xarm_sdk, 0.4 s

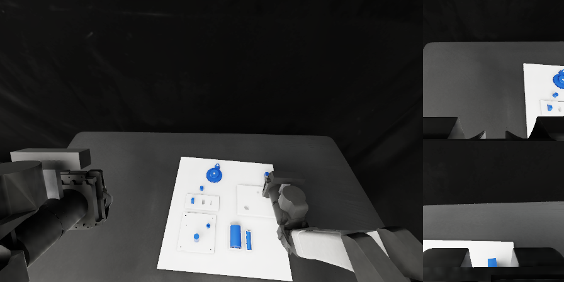R 493 -223 25, 97 -7 -23, -8 -100 -1, 10. L 341 248 235, 76 -1 -64, -2 -100 0, 27. Camera 187 33 632, 63 -6 -77, -5 -100 4
right.set_servo_cartesian([493.4, -222.7, 25.0, -178.7, -76.4, -5.7])
right.set_gripper_position(115)
left.set_servo_cartesian([341.4, 247.8, 234.9, -179.7, -49.9, -1.2])
left.set_gripper_position(311)

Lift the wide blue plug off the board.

right.set_servo_cartesian([484.6, -217.6, 56.8, -179.1, -76.0, -5.4])
right.set_gripper_position(8)
left.set_servo_cartesian([341.5, 247.6, 234.9, -179.8, -49.9, -1.1])
left.set_gripper_position(308)
